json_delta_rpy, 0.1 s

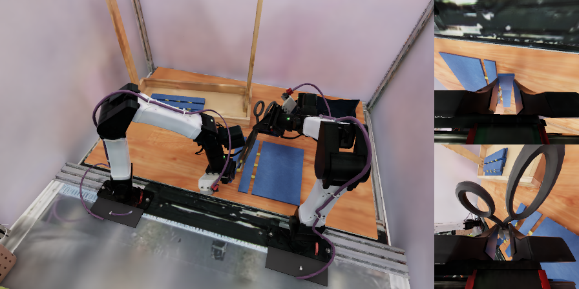R 342 -99 128, 34 84 -43, 38 -54 -75, 25. L 148 -33 47, -18 -29 -94, -2 96 -30, 36. Camera -325 -133 810, 61 18 -77, 28 -96 0

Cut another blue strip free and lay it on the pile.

{"right": {"position": {"x": -2.4, "y": 0.6, "z": -0.1}, "grip": 0.00}, "left": {"grip": 0.22}}
